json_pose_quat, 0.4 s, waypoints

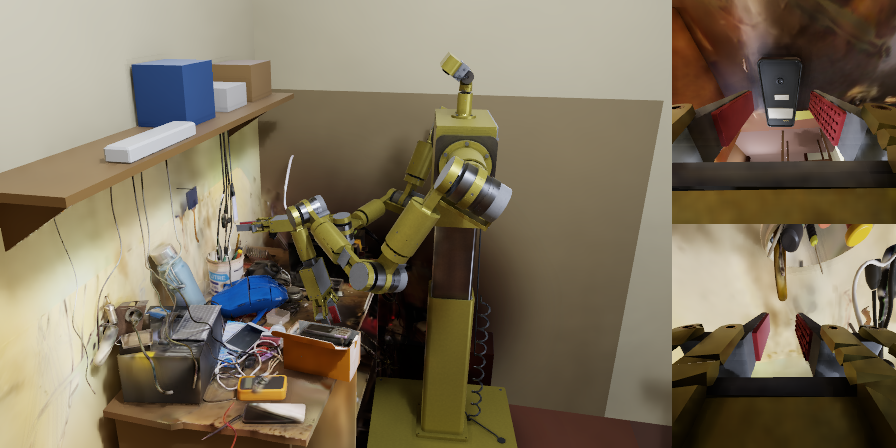R 712 -76 223, 99 2 -13, 0 99 11, 29. L 351 246 48, -33 7 -94, -19 -98 -1, 60. Camera 126 1768 928, 13 -93 -34, -99 -14 0
{"right": {"position": [0.712, -0.076, 0.223], "rotation": [0.657, 0.036, 0.752, 0.042], "gripper": 0.029}, "left": {"position": [0.351, 0.246, 0.048], "rotation": [0.020, -0.981, 0.094, 0.171], "gripper": 0.060}}

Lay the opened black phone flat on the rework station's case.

{"right": {"rotation": [0.656, 0.036, 0.753, 0.042], "gripper": 0.030}, "left": {"position": [0.349, 0.248, 0.018], "rotation": [0.022, -0.980, 0.099, 0.173], "gripper": 0.062}}
